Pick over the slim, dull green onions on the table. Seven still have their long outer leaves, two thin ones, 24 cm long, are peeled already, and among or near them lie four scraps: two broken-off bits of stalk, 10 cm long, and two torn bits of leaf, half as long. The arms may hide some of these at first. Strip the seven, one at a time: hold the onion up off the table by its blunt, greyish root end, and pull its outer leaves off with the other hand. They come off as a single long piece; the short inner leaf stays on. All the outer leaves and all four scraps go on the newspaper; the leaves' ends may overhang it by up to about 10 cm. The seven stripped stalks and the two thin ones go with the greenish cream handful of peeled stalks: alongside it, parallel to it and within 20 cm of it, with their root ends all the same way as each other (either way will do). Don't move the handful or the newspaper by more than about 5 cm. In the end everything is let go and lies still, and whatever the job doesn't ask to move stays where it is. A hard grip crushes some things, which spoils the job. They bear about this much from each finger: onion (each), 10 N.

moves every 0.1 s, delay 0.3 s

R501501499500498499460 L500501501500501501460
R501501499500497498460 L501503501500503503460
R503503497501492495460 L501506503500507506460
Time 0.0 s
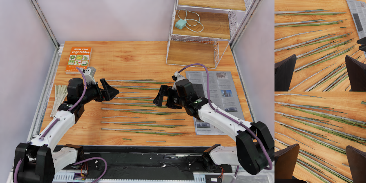C560 R526718361451566557585551515084 L466702369561538569574442466084

R505504495502487493475 L502508505501511510477
R507506494503481490479 L503507508503516514482
R507506493503477488490 L504506511505519516492
R506506492503474486500 L504507511505522518500
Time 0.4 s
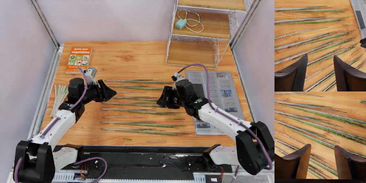C560 R527719361451567556586549517037 L465706369561542567575443467037

R505503492504471486500 L504510509505524519500
R505500493505470487500 L505512507504525519500
R507501493505470487500 L505513506504525519500
R507502492504470486500 L506514505503526520500
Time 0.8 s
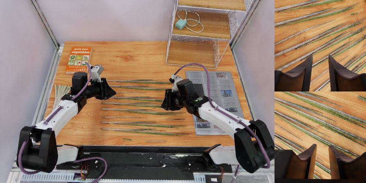C560 R531723358450573546586537534021 L466711373564553556577456454024

R507503491504470486500 L507514504503527520500
R507503491504469486500 L506514504503527520500
R507503491504469487500 L503516504503525520500
R507504491503469487500 L502517504502524521500
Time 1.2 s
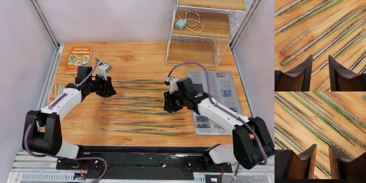C560 R534725356451579536580523556021 L467716376564565542572470437024

R507503491503470487500 L502517504502524521500
R507504491503470487500 L501517505502524521500
R507504491503470487500 L500517506502524521500
R507504491503470486500 L499516506501524522500
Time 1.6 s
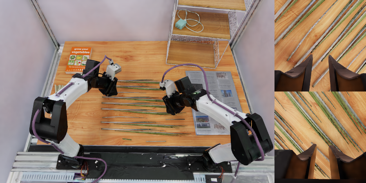C560 R537727354454585528567513573021 L468721378560574531562482424024

R507505491503470485500 L500515507501524522500
R507505492504470485500 L500514507501524522500
R508505492504470485500 L499513507501524521500
R506502495503477489500 L497509503500518516500
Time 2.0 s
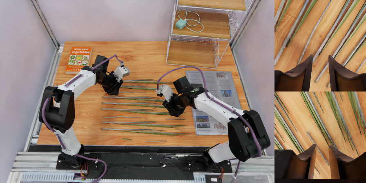C560 R540730351461590518546503589021 L469727382548586518544494411024

R505502496502479490500 L497507503500516515500
R504501497502482491500 L497505503499515514500
R503501496501482491500 L500504505500514513500
R501500497501485493500 L501503503499512510500
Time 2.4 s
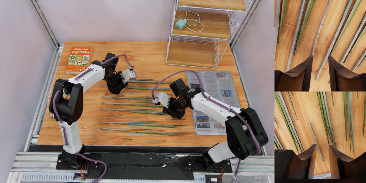C560 R543732349468594513527496596021 L470731384537592512529500404024

R501500497501487494500 L499504500499511510500
R501500498501487494500 L499502501499511510500
R501500497501487494500 L500502503499511510500
R501500496500488494500 L501502502499510509500
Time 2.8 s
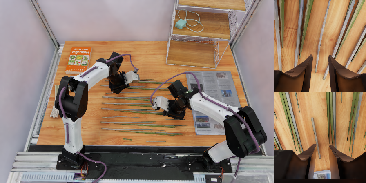C560 R544734348473596510514493599021 L470733386529595509518503402024

R501500496499490495500 L500502500498509508500
R501500496499493496500 L499500498498506506500
R500499496498495497500 L499498498498505504500
R499499496498496498500 L500498497499503502500
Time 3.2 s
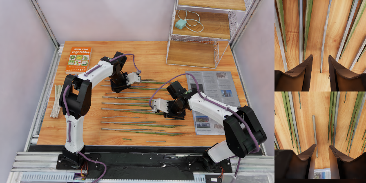C560 R545734348476597510505491599021 L470734388522597507510505401024

R498498496498496499500 L501497497499503502500
R497498496498496499500 L501498497499502501500
R497498497499497499500 L501498497
R497498499 L501498498
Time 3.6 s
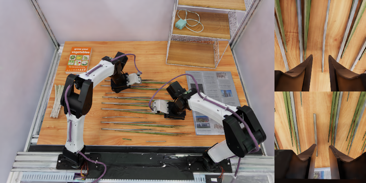C560 R545734348478597509502491600021 L470735388519598506507505400024

R499498500
hold
hold
hold
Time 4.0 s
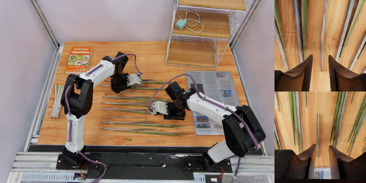C560 R545734347479597508499492600021 L470734388518598505505504400024

hold
R499502501499503501500
R497505501498505501500
R497507500497505501500
R498508499497505501500
R498508499497505501500
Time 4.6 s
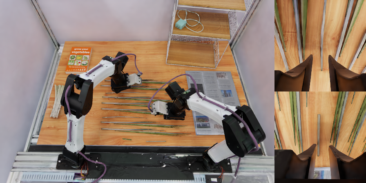C560 R545734347479598507499493600021 L470734388518598505505504400024

R498507499497504501500
R498509499497504500500
R498509499497503500500
R498508499497503501500
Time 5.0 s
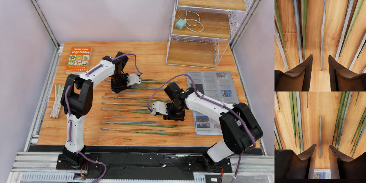C560 R545736346481598504500496600021 L470734388518598505505504400024

R498508499497503501500
R498508499497503501500
R498508499497503501500
R499509498497503500500
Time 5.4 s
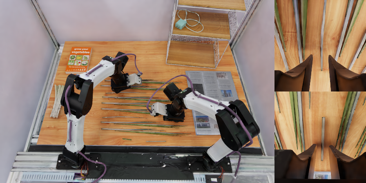C560 R546739345483599501501499600021 L470734388518598505505504400024

R500500500500500500500
hold
hold
hold
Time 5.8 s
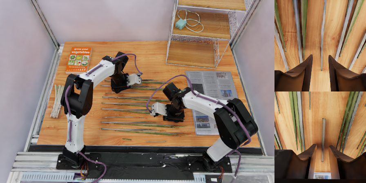C560 R546739345484599499501501600021 L470734388518598505505504400024

R500501499500500500484
R501503499499500500484
R500502499499500500490
R500502499
R501495499
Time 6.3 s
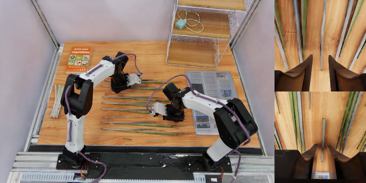C560 R546739345484599499501501600003 L470734388518598505505504400024

R501488500500500500500
R506474502
R513461503
R516461503
R518467500
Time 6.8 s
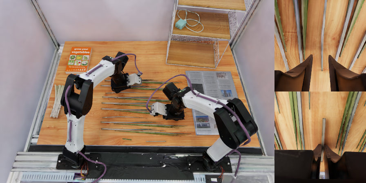C560 R546738346484599499500501600003 L470734388518598505505504400024

R514482495
R510492492497500499500
R506496494
R504496497
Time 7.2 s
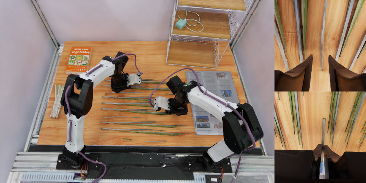C560 R548729348483599502501498600003 L470734388518598505505504400024

R503496498
R503496499
R503496499
R501496499
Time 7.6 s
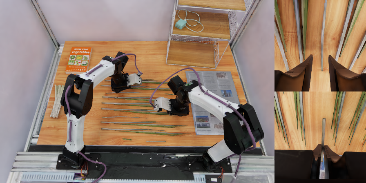C560 R549728347484599500500500600003 L470734388518598505505504400024

R500498499
hold
hold
hold
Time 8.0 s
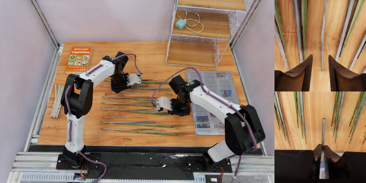C560 R551727347484599500501500600003 L470734388518598505505504400024

hold
L501503501500501500500
L503505502
L503508503500502499500
L503510502499502500500
L501512501
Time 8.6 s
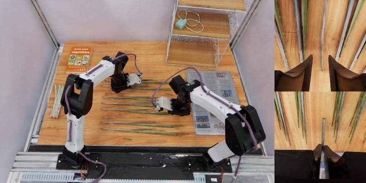C560 R550727346484599500501500600003 L470734388518598505505504400024

L500512500498501501500
L499511499498501501500
L499512498497501501500
L499512498497501501500
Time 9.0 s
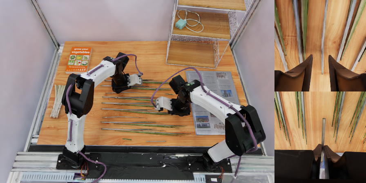C560 R550727346484599500501500600003 L471736388519598504505504400024

L498513498497501501500
L498512498497501501500
L498511498497501501500
L500500500500500500500
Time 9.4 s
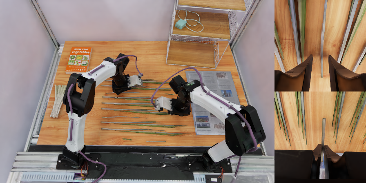C560 R550727346484599500501500600003 L470739388518598502504501400024

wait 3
L500501500500500500482
L500502500499500500482
L500502500500500500487
L499502500
